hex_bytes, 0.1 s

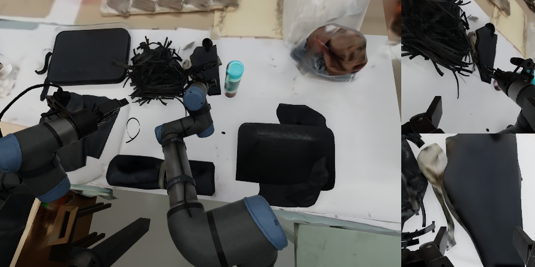R -26 794 441, 7 77 64, 98 -19 12, 75. L -296 553 226, 45 64 62, 74 -66 15, 88. Camera 870, -4 97 23, 100 4 0

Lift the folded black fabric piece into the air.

89F7CC8BF7CE80F7EF32A800800800800800800000
